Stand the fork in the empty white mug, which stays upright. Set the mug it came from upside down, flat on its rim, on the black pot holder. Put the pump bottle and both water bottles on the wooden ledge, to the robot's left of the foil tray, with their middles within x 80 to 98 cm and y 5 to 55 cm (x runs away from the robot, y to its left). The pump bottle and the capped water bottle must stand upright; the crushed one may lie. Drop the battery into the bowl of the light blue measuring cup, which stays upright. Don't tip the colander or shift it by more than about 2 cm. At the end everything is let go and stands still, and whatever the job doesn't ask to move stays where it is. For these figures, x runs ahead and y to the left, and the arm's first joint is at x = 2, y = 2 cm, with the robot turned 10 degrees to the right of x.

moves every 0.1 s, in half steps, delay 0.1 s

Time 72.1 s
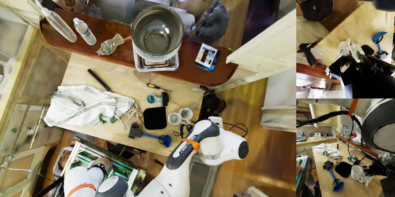C583 R561713237471593522430495429027e476618174

R491536481517436506500
R496526484511450505500
R498516486507464503500
R501506492502478502500
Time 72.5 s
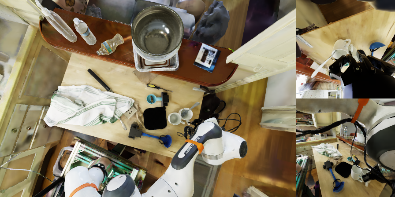C583 R559718235463591520450499413027e480623173

R501498494500488500500
R499494494500492500500
R499492492
R497494490
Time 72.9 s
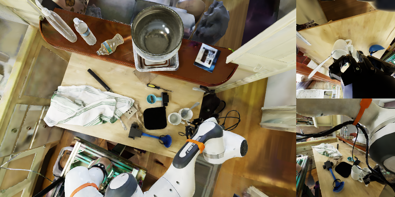C583 R560719236462590520455501411027e481625173

R497494490
R497496492
R497498496
hold
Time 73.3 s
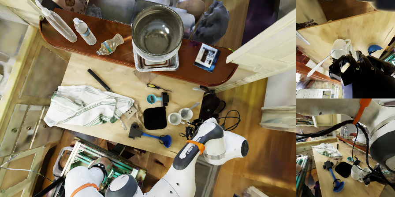C583 R560718234461590519457500410027e481625172

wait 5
R500502500
R498504500
R494512503
R491518505
R487528506
